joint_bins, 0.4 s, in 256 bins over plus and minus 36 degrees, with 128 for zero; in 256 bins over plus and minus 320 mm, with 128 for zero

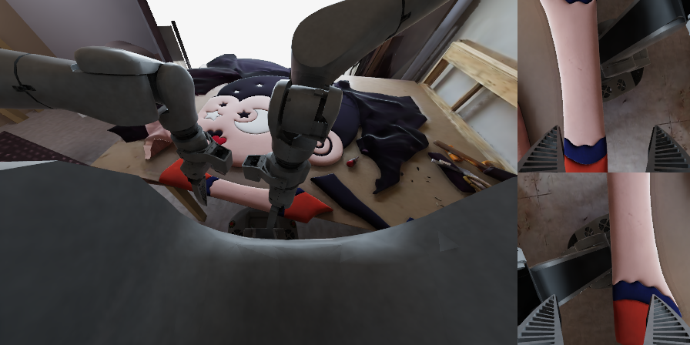R joints 30 -22 -118 -139 153 -42 -50, -34 -28 106, 1 1 -100, 94 -34 0, 119. L joints -10 72 109 -159 -3 67 -72, 43 185 106, 0 -1 -100, -94 34 0, 119. Base. Head 0 54. Camera -227 27 557, 60 0 -80, 0 -100 0

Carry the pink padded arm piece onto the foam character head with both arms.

128 128 128 128 128 128 128 253 128 128 128 128 128 128 128 253 135 131 130 128 128
